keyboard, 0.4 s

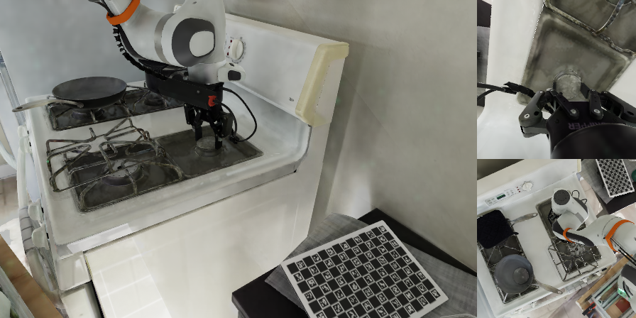R -64 399 717, 0 100 0, -82 0 57, 64. Camera 410, 2 53 85, 100 -4 0

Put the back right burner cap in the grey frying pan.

> a7 r49 w2 x40
